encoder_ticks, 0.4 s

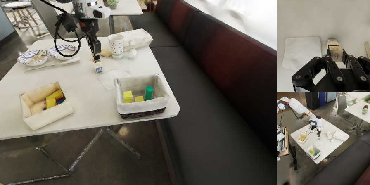R joints -5 36 -10 -106 9 141 20, 615 -164 86, -2 1 -100, 66 75 -1, 30. Camera 114 -511 408, 70 18 -69, 28 -96 2
1987,2457,1932,843,2155,3648,2280,30

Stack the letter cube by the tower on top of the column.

1987,2449,1932,833,2152,3658,2289,59
